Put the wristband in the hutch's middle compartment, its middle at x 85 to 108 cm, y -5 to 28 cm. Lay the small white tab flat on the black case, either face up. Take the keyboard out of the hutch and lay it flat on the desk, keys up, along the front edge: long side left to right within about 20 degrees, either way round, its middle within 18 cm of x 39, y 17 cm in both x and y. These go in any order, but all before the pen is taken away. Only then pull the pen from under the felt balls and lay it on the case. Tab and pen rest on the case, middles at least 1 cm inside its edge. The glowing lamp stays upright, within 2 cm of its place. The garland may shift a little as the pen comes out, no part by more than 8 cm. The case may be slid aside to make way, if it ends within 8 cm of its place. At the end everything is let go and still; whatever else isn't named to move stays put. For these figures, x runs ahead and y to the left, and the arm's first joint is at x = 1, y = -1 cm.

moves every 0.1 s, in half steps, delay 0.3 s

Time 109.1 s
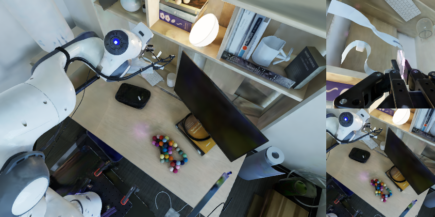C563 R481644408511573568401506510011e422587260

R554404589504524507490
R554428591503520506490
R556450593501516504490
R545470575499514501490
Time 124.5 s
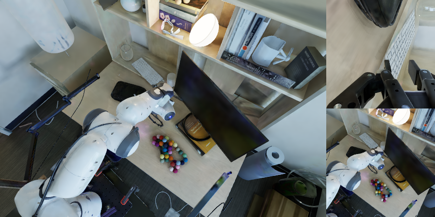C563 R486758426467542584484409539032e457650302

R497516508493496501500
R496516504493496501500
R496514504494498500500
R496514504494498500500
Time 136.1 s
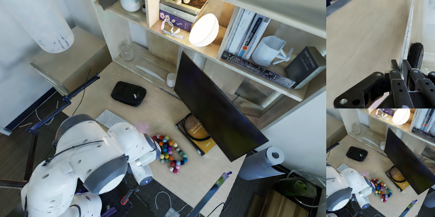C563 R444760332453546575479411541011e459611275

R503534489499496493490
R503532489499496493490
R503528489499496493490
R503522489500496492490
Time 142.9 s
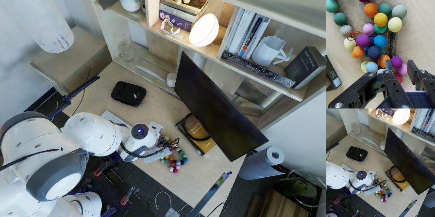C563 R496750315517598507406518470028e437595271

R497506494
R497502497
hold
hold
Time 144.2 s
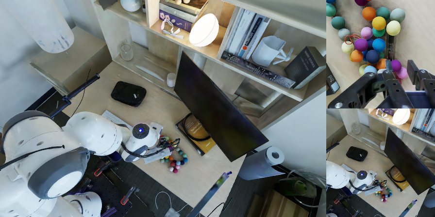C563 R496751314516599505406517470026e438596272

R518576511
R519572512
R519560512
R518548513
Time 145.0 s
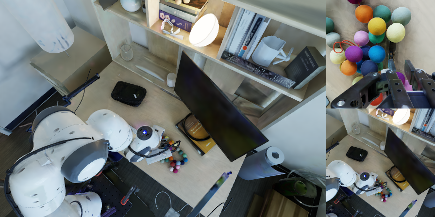C563 R498766314515599503406515470020e446606280

R510522507
R508520506
R507520507
R507520507
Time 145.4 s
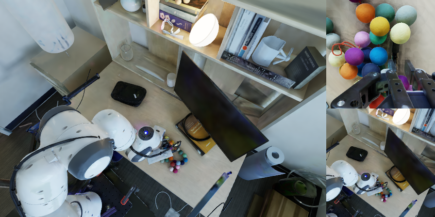C563 R499768315515599503406515470020e448608282

R505516506
R505514506
R505510506
R504508504
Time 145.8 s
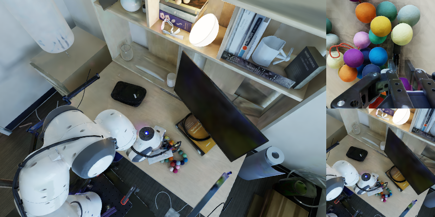C563 R499770315515599503406515470020e449609282

R504506504
R504506504
R503506503
R501506501
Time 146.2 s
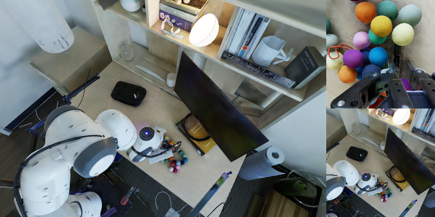C563 R499770315515599503406516470020e450610283

hold
hold
hold
hold
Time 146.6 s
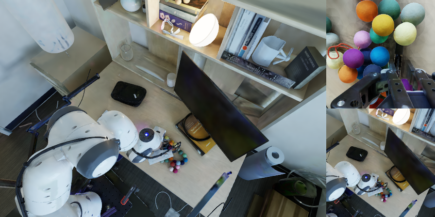C563 R500771316516599505406517469020e451611283

R500500500500500500480
R500500500500500500480
R500500500500500500483
R500498500500502500491
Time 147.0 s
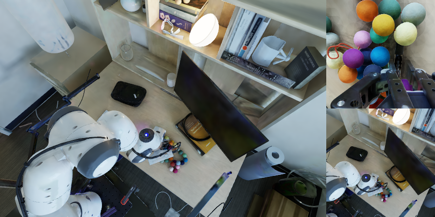C563 R500771316516599505406517469013e451611283

R500498500500502500491
R500498500500500500491
hold
hold
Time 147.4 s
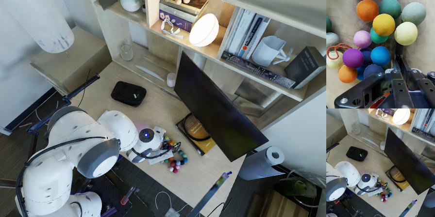C563 R500771316516599505406517470009e451611283

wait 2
R497498500500502500491
R496496498500506500491
R489496497500518500491
R480494496500530500491
R470494495500542500491
R463494493497550500491
R461492487497554500491
R460490483499554501491
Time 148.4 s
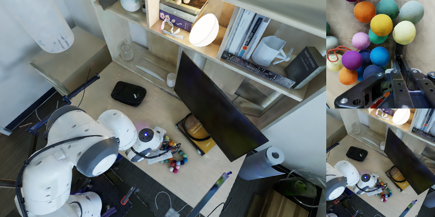C563 R499771316517598504404517480009e449611285

R467486470497540503491
R476480457497526503491
R484476438497516503491
R486472426498510504491
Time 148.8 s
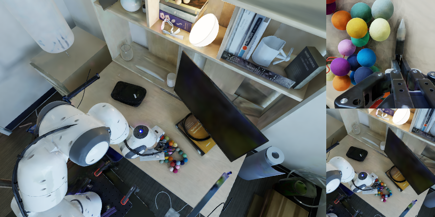C563 R494771316518598501402518502009e443610288

R485462419500508503491
R484454414501506501491
R477412445
R471374478
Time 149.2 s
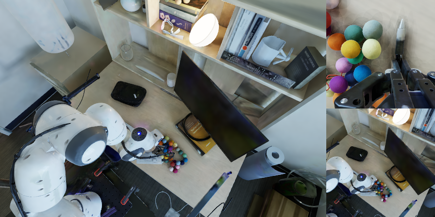C563 R493770308518598497402518508009e441608287

R456356529504500504491
R431356572505502509491
R414398593505506512491
R411442590504510513491
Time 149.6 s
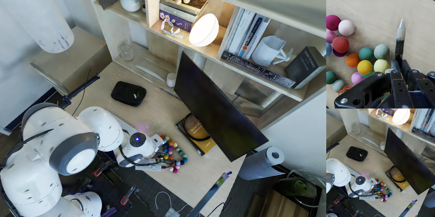C563 R495755303520598497402521508009e432600280

R425474580502512511491
R455490552498512507491
R470494553498512507491
R474496560497512506491
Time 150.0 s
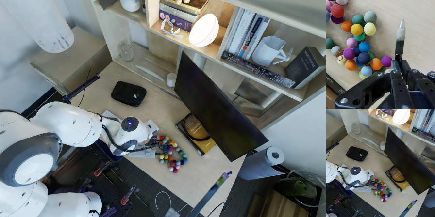C563 R484746318516599500402516510009e420593275

R470500574497514506491
R472502564496512504491
R468506568496512504491
R467508571496512504491
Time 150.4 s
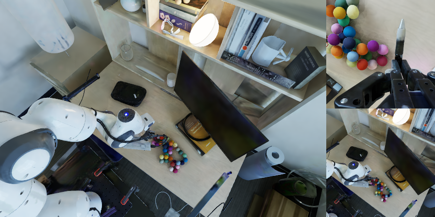C563 R479744327514599501402513513009e417593276

R464508579497514506491
R472508567497512506491
R470508568497512506491
R469506572496514504491
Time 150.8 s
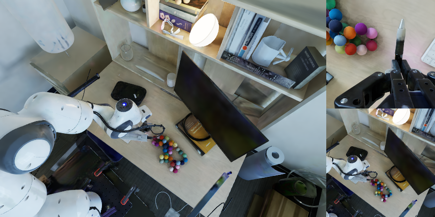C563 R473744339511599501402511516009e414596280

R464506582497514506491
R470506568496512504491
R469506570496512504491
R469508572496514504491
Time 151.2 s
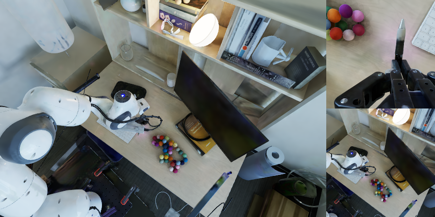C563 R468744351509600501402509519009e412598284

R464506582497514506491
R470506568497512503491
R470506571496512504491
R469508575496514504491
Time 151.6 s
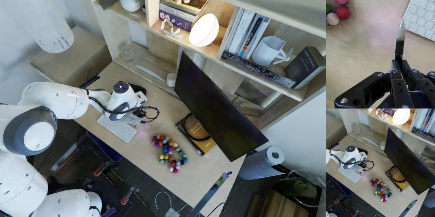C563 R464744360507600501403507522009e410601288

R465506584497514506491
R472506570496512504491
R470506571496512504491
R470506574496514504491
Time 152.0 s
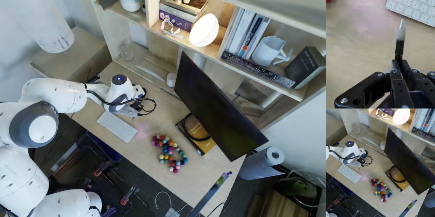C563 R458744373505600501403505525009e407606293

R465506584497514506491
R472506570497512503491
R472508572496512504491
R471510575496514504491
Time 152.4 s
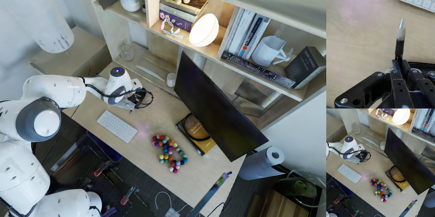C563 R453744384503600501404503528009e406611297

R468508586497514506491
R474508573496512504491
R474518573496512504491
R473528574496510504491
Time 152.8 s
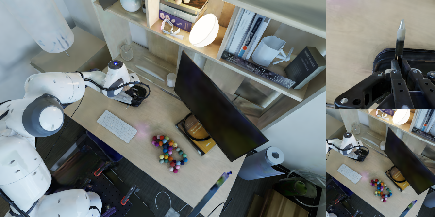C563 R449745393502600501405501531009e405615301

R471536581496510504491
R477534567496510501491
R481538561496508501491
R482538552496508501491
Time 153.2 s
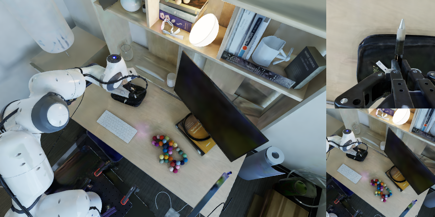C563 R443747405500600502406500533009e405624306

R484536545496508501491
R487532539496506501491
R490526534496506501491
R490520528496506501491
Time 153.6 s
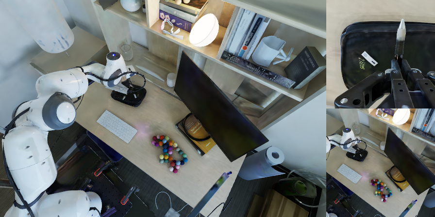C563 R441753412500600501406500534009e405632311

R492516524496508501491
R492514518496508501491
R494514514496506501491
R495516507496506501491
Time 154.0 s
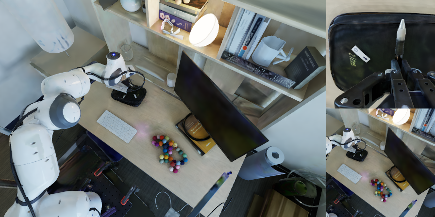C563 R440756416500600501406500534009e405637313

R496516504496506501491
R497512500496506501491
R497506500496506501491
R497502500497506503491
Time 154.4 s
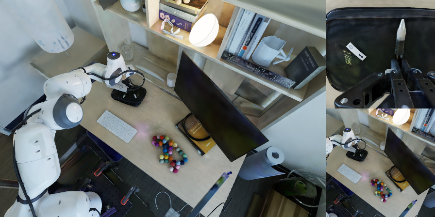C563 R439758417501600501406500534009e406640314

R496498501497506503491
R497500500496506501491
R497500500496506501491
R497500500497506500491
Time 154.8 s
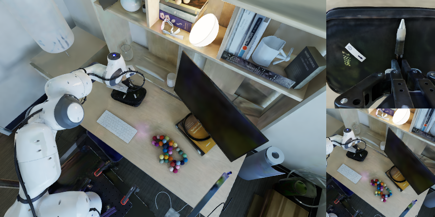C563 R439759418500600501406500534009e406641314

hold
hold
hold
hold
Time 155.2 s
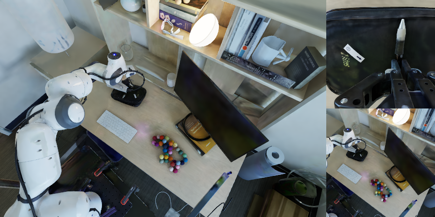C563 R439759418500600500407499536009e406641314

hold
hold
R503498497499498499519
R503496497499498499519
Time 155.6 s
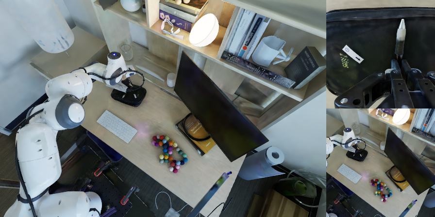C563 R438759418499600500407499537009e406642314

R503484497500498500519
R501474499500500500510
R503442492
R503410486
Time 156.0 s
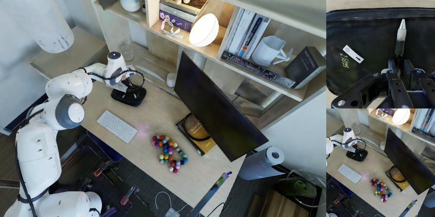C563 R439759418500600500407500536028e406641314

R512384457
R516370426
R519370393
R515372372
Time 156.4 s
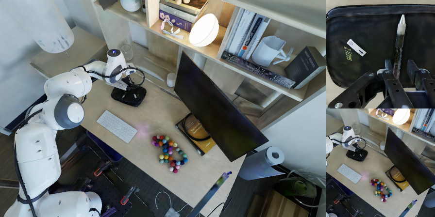C563 R441749419501600501407500537028e406634311

R502410390497496503500
R489448415497494506500
R483480440498494504500
R485498457499494501500
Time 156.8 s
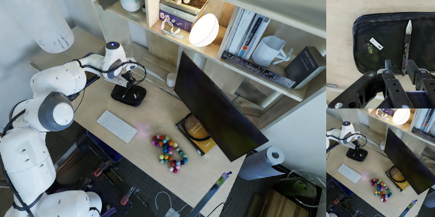C563 R446733410502600501408501539028e406623306

R489504467499494501500
R491500476500494500500
R497496481
R499496487
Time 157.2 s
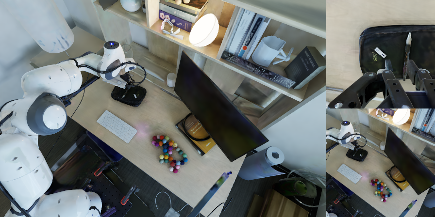C563 R444731404500600499407500538028e405616302

R502498490
R502500496
hold
R501502504
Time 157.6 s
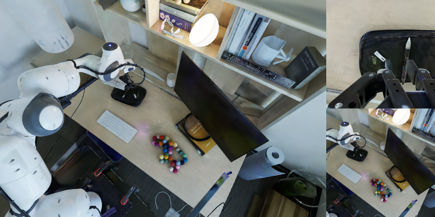C563 R444730402500600499407500536028e404614300

R500502506
R500502506
R500502506
R501502504
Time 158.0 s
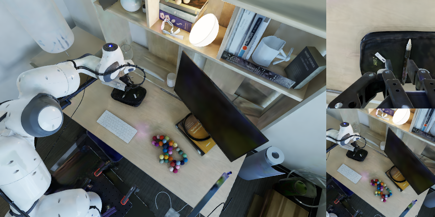C563 R444730402500600500407500536028e404614300

R501502504
R501502504
R501502504
R501502504
R501502504
R501502504
R501502504
R501502504
R501502504
R501504504
R501504501
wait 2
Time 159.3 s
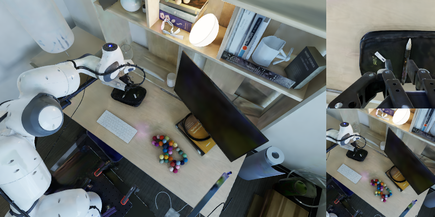C563 R444730402500600499407501536028e404614300

done
